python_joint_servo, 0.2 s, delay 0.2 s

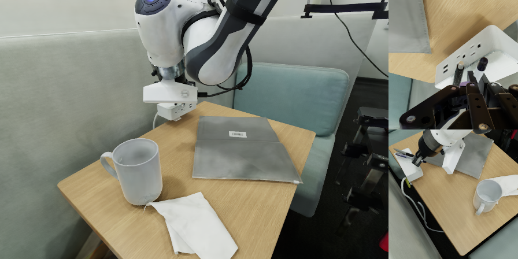R joints 39 55 -37 -97 -23 154 100, 711 3 106, 28 -55 -79, 88 47 -1, 9. Camera 350 491 353, 44 -73 -52, -86 -51 0
arm.servo_j([0.676, 0.968, -0.641, -1.689, -0.409, 2.683, 1.753])
arm.gripper.move(0.009)

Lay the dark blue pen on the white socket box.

arm.servo_j([0.667, 1.020, -0.642, -1.630, -0.412, 2.688, 1.759])
arm.gripper.move(0.000)
